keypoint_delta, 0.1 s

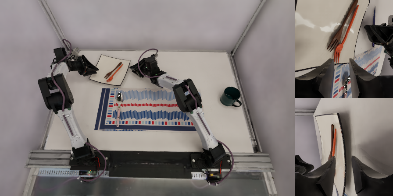R -96 901 730, -59 40 70, 44 89 -13, 28. L -322 851 681, 65 56 52, 61 -79 9, 25. Camera 942, 0 87 49, 100 0 0

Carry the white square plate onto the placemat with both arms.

R500500500502504499498496501 L481505525516462501528470506
